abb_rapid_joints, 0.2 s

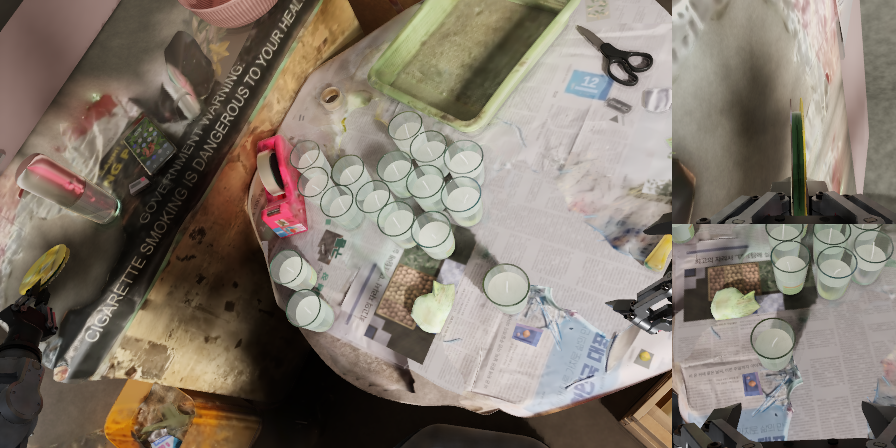R joints -55 -27 16 124 71 -29 -44, 348 -252 284, 23 43 -87, 89 -46 0, 90. L joints 122 -53 -86 -113 -154 -14 -17, 322 707 247, 77 54 -34, 28 20 94, 10. Camera 160 -177 851, 37 40 -84, 13 -91 -38
T_ROB_R: MoveAbsJ [-54.6,-26.7,16.0,123.5,71.3,-28.9,-44.5], vmax, fine, tool0;
T_ROB_R: g_MoveTo 89.5;
T_ROB_L: MoveAbsJ [121.6,-52.6,-86.2,-113.2,-154.1,-13.9,-16.7], vmax, fine, tool0;
T_ROB_L: g_MoveTo 10.1;

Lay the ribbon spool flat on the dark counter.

T_ROB_L: MoveAbsJ [119.4,-53.5,-85.1,-112.2,-152.0,-12.2,-17.9], vmax, fine, tool0;
T_ROB_L: g_MoveTo 0.0;
